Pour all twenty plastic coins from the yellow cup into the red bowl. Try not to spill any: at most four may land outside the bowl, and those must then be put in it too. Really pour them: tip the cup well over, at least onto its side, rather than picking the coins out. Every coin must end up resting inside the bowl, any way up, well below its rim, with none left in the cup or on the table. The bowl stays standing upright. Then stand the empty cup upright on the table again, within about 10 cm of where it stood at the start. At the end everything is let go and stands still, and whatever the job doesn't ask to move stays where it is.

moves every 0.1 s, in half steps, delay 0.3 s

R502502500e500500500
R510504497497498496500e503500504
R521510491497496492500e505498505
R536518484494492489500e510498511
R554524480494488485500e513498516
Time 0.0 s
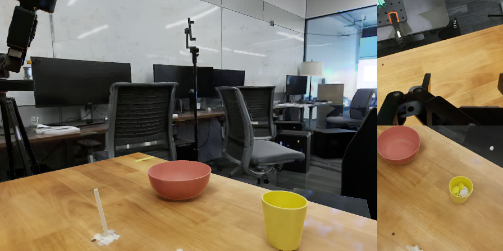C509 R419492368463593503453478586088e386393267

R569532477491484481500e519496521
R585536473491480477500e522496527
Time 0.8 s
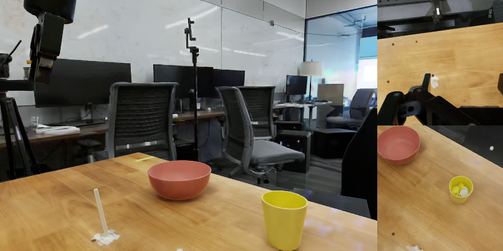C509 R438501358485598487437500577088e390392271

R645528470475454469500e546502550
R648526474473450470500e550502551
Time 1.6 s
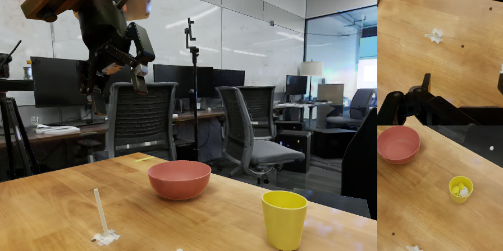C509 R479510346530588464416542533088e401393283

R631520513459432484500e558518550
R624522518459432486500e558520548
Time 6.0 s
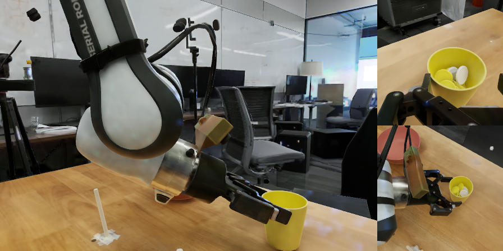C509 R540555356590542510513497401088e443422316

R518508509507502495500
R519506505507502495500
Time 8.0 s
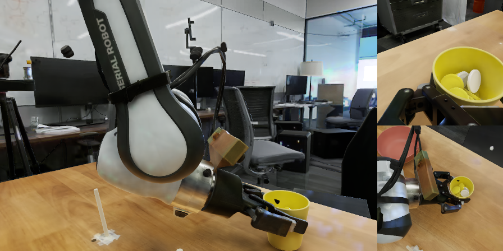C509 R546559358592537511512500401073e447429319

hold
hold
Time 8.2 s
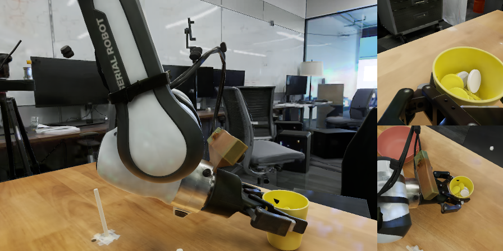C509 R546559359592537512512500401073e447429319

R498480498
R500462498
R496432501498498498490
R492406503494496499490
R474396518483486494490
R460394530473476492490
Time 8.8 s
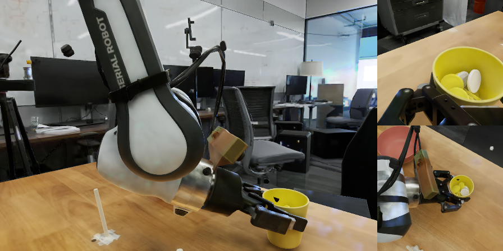C509 R547557359592537512512501401073e447428318

R446412545466472489490
R437430552464470487490
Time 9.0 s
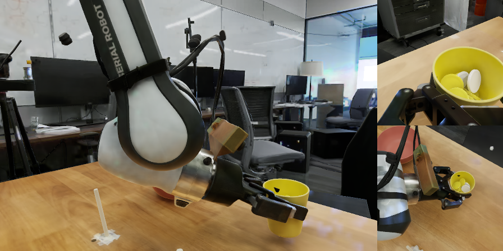C509 R547550361593536513514500401073e444424317

R447454538470476490490
R449464540470476488490
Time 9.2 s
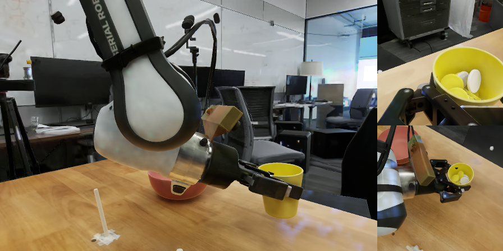C509 R544543366592534518521493403073e441420316

R452466542467476485490
R462470532472480486490
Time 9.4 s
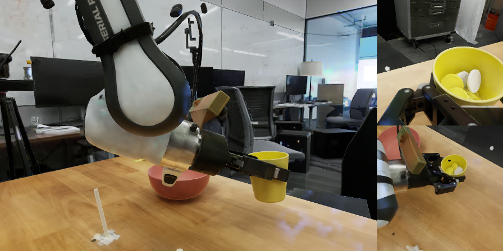C509 R539540371592533523528486405073e438418316

R460470540469478484490
R455468547467476483490
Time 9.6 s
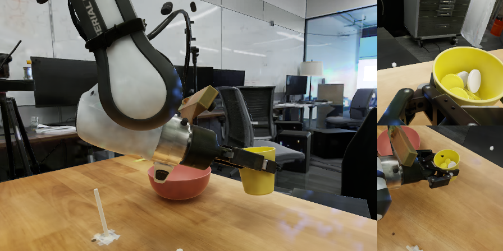C509 R535539375591533526534479408073e436417316

R463470538472480486490
R458472543471478484490
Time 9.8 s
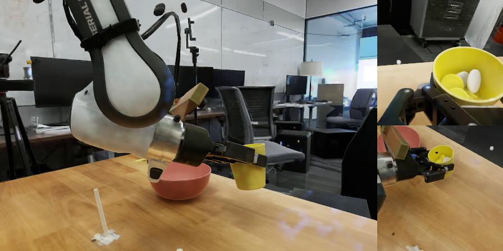C509 R532538379590532529538473412073e434416317

R455472549469474482490
R463476538473478484490
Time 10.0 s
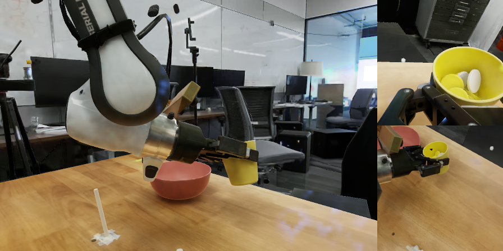C509 R528538384589531533543466416073e433416318

R460478544473478484490
R456478547471476484490
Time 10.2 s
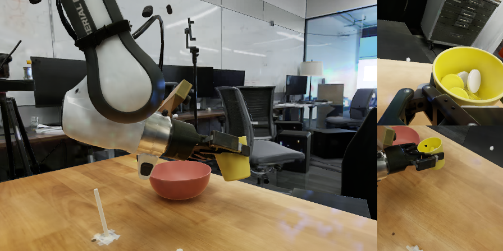C509 R525537388588531537547460421073e431415319

R464480540474480486490
R465480540476482485490
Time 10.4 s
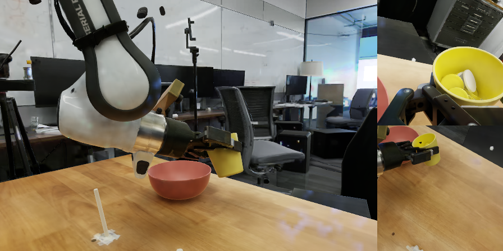C509 R521536392586531540550455426073e430415320

R469482537476482487490
R473484534478484487490
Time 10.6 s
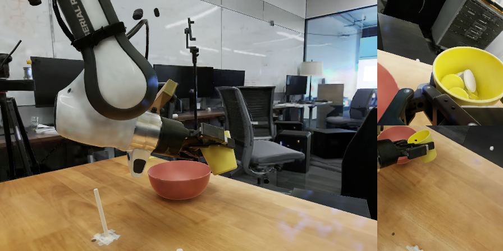C509 R518536396585530544553449432073e428415321

R482486525482488491490
R487486522485490492490
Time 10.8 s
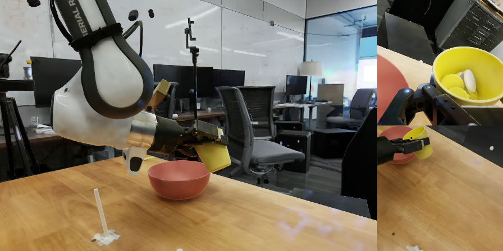C509 R515536399584530546555445437073e427415321

R491488520485490492490
R493488519485490492490
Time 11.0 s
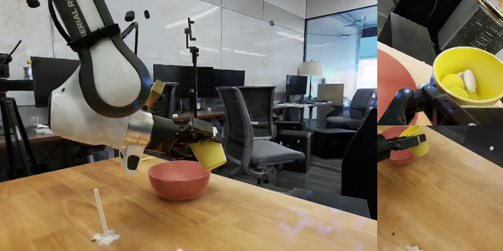C509 R512536402582530548556441441073e426415322

R492488517487492494490
R492490517487492496490
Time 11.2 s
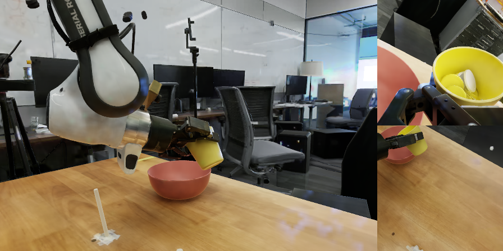C509 R511535403582530549556439444073e426415322

R496494515476490487490
R502496512465486481490
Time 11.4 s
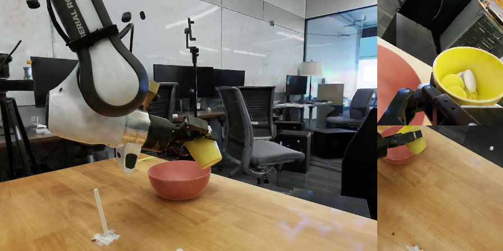C509 R510535404581530550556437446073e426415322

R503500510456484474490
R507502509451484471490
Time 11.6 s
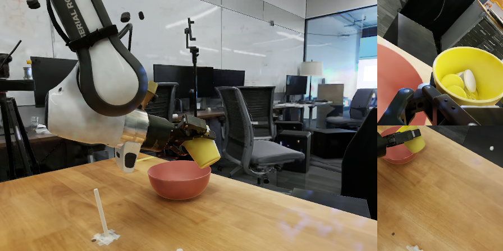C509 R509535406581530551556435449073e425415322

R509502507463488479490
R511504504474494488490
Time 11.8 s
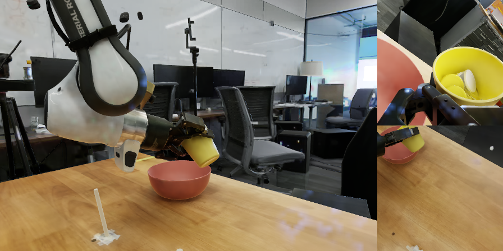C509 R508535406580530551554428457073e425415323

R512504502485498494490e490506514
R514504502489500496490
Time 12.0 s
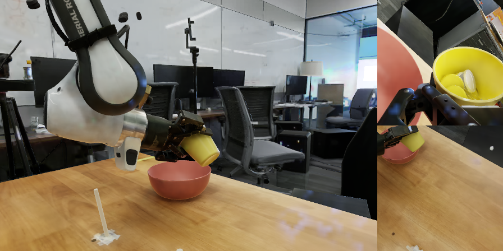C509 R508535407580530552551421466073e424415323

R512502502490500498490
R513504504491500497490
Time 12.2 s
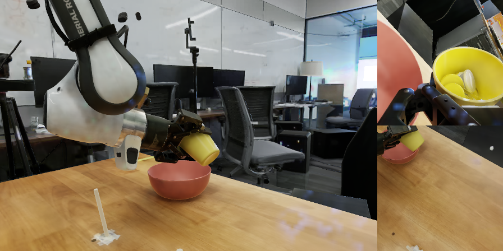C509 R508535407580530552550419469073e424415324

R510502502494502499490
R510502500
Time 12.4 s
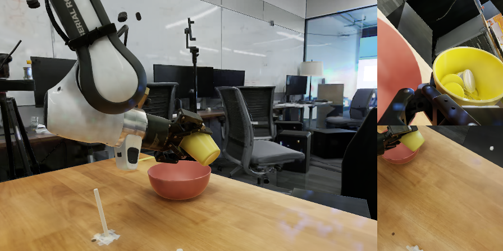C509 R508535407580530552550418471073e423415324

R504502499
hold
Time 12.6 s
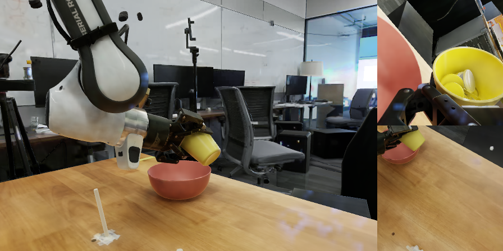C509 R509535407580531552549418472073e423415324

hold
hold
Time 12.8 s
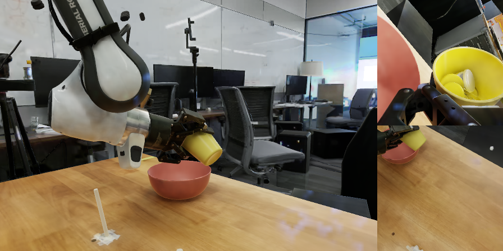C509 R510535407580531551549417473073e423416325

hold
hold
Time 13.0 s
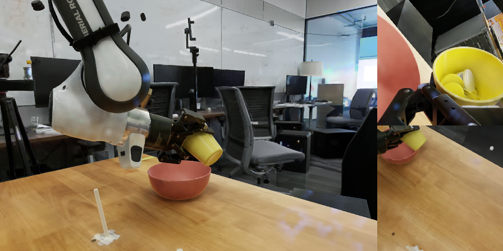C509 R509535407581531550549417473073e423416325

R498502500487494492490
R496504503473490484490
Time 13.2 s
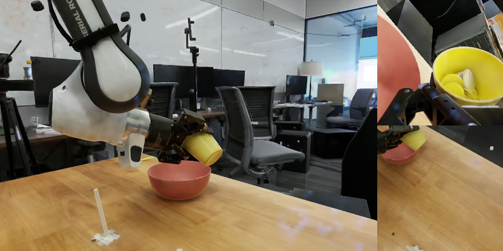C509 R510536407581531550549417473073e423416325

R495508507464486477490
R493510509460484474490
R494512513460482474490
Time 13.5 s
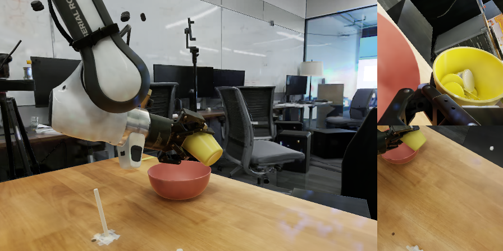C509 R509536407581531550547414478073e422416325

R494512513460484474490
R496512513460484474490
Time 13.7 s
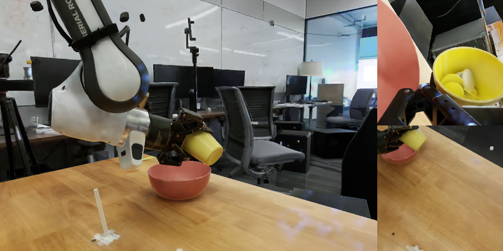C509 R509536408581531550542410489073e422416326

R496510513462486475490
R496508515464486477490
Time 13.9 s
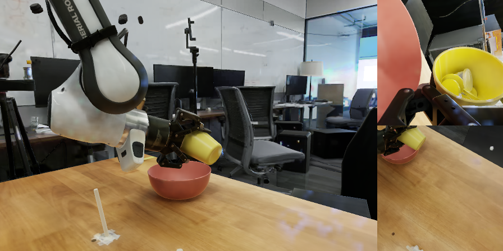C509 R508537409580531551536407500073e421417327

R496506515466486479490
R496506513466486479490
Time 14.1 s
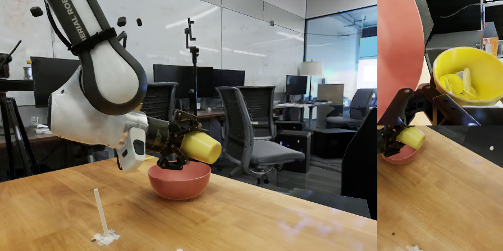C509 R508538409581531550530405511073e420418329

R498506512466488479490
R496506513466488479490
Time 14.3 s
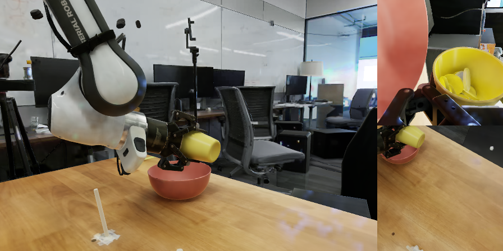C509 R507538410580531551524405520073e419418330

R496506513464486479490
R494506515462486477490
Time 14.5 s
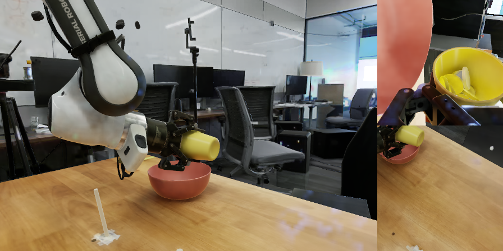C509 R507538411580531551518406529073e418419330

R494504515462486475490
R492504515460484474490
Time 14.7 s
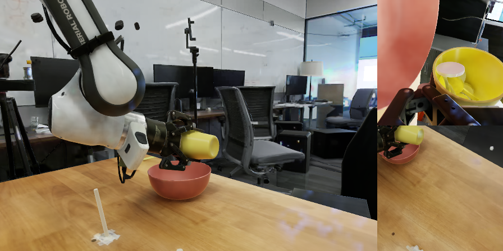C509 R506538412581531551513407536073e417419331

R490504516458484474490
R490506514455482472490
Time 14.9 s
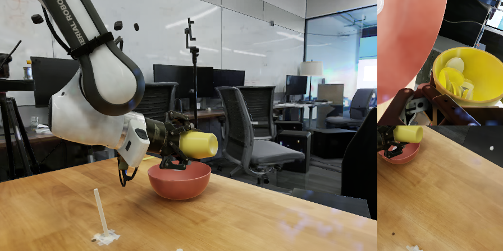C509 R506538413581531550505412547073e416420332

R490504514455482472490
R492506513455482472490
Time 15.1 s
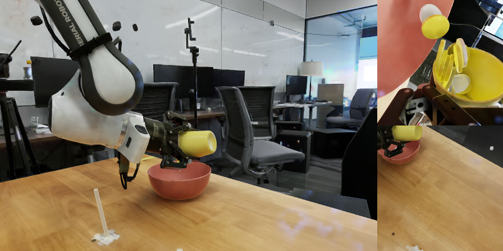C509 R505538415580531551497417556073e415420333

R492506511455484472490
R495506507469490480490
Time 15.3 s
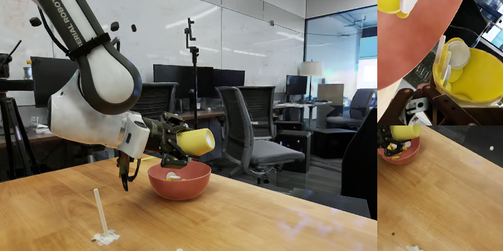C509 R504538416580531551488424564073e413420334

R499508504480494489490
R502508500491496493490
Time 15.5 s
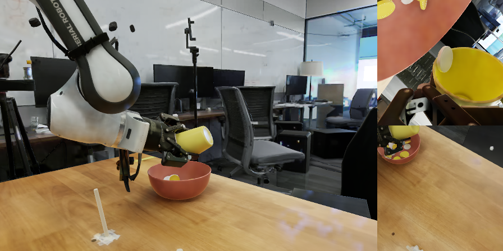C509 R503538417580531551481433572073e412421335

R506508497493498497490
R505508495
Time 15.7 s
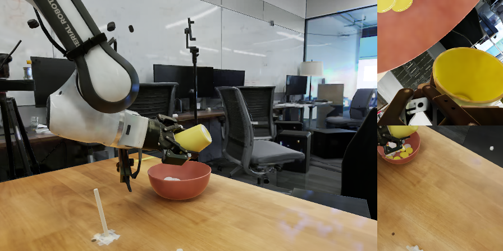C509 R502538418580531551477438575073e411421335

R504506497
R502506498
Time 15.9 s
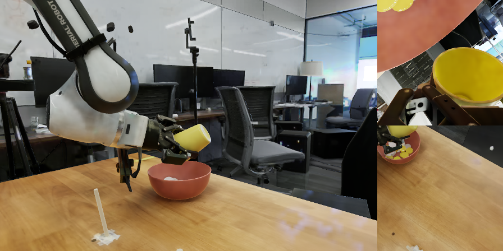C509 R502538418580531551476439575073e411421335

R502504500
hold
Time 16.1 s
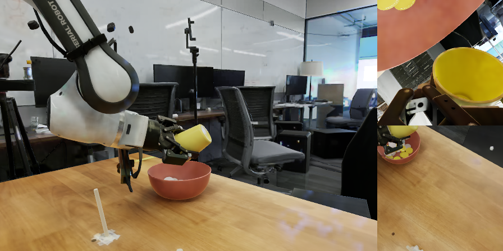C509 R503538417581531551476440576073e411421335

hold
hold
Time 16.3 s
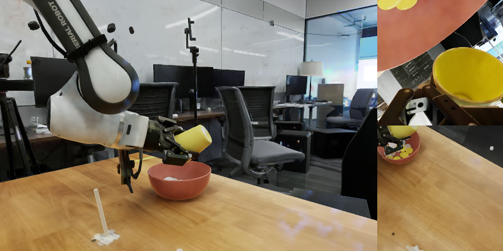C509 R503539417581531550475440576073e411422336

hold
R500500500527510516490
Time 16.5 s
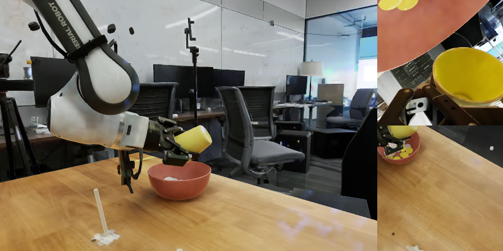C509 R503539417581531550475440576073e411422336

R500500498551520533490
R500500498583532552490
R498498498603538563490
R498492498613544568490
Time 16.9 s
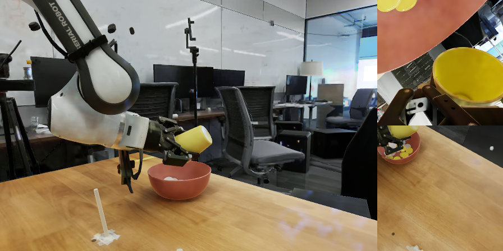C509 R503539417580531550481433572073e411422336

R496486501620546569490
R494482501622546571490
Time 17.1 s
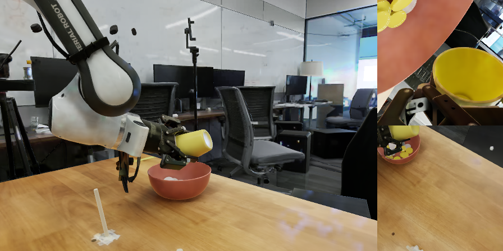C509 R503541417580533550499417556073e414422335

R494480499624546572490
R511474476599540554490
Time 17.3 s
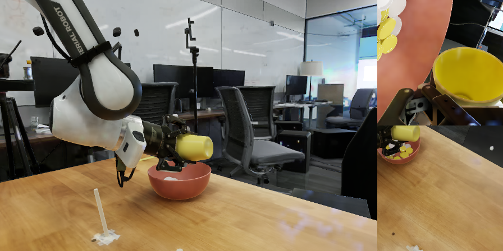C509 R504542417580533550520407530073e416422334

R527466453574534535490
R538464432556530524490
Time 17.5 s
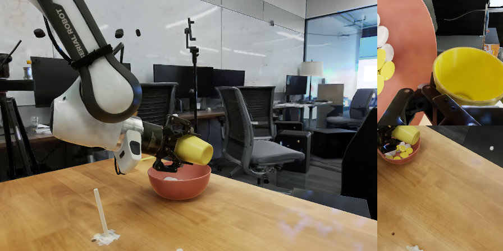C509 R504542418580533550534406506073e419422333

R542462417549530519490
R531466427541524514490
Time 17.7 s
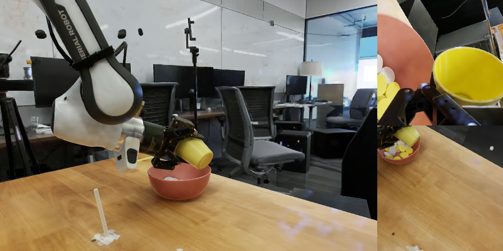C509 R505541417581532549546413481073e421422332

R529466425540524512490
R529468425540524512490
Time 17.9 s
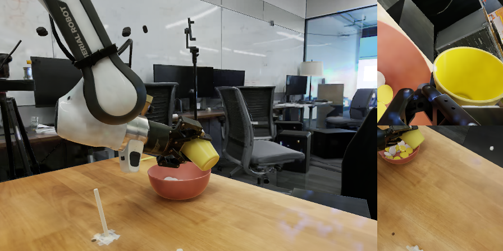C509 R511540411584531545549421464073e423421330

R524470432538520510490
R527472427538522510490
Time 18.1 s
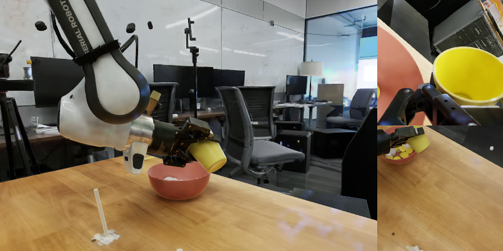C509 R515539406585531542549425455073e425419328

R531472425540524512490
R526474433536522511490
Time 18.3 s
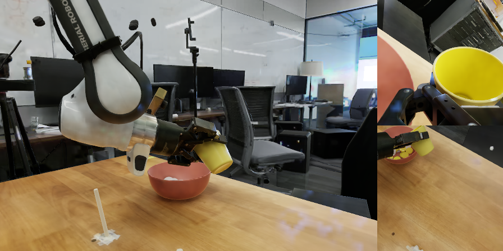C509 R518538401587530539548431447073e426419326

R530476429538522510490
R533478424540524512490
